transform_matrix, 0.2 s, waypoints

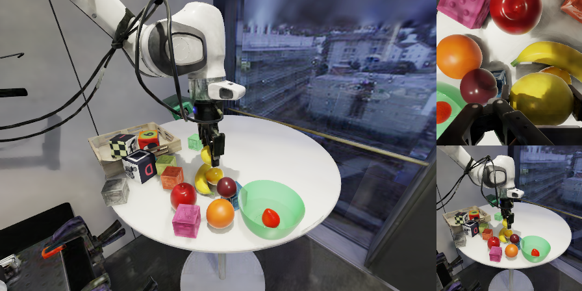R 534 -96 123, -3 -6 -100, 37 93 -7, 63. Camera 255 -418 399, 60 63 -48, 72 -69 -1
matrix: -0.930 0.365 -0.031 0.534 0.366 0.928 -0.061 -0.096 0.007 -0.068 -0.998 0.123; gripper: 0.063

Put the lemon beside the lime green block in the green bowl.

matrix: -0.927 0.374 -0.021 0.532 0.375 0.926 -0.047 -0.140 0.001 -0.051 -0.999 0.133; gripper: 0.023
